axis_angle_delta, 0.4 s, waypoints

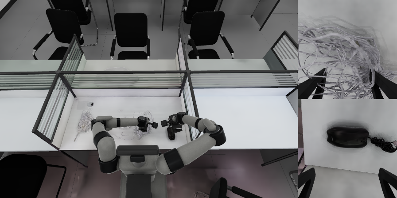R 307 -250 153, 0 1 -100, 99 17 0, 89. L 350 -19 46, 0 1 -100, -97 25 0, 62. Camera -199 -37 1302, 55 -2 -83, -2 -100 1

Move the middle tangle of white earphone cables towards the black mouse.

right position: 0.2 0.1 0.0; rotation: 0.26 0.16 -0.95 0.6; gripper: 9.0
left position: -0.1 -0.3 -1.0; rotation: -0.33 -0.29 -0.90 0.6; gripper: 5.7
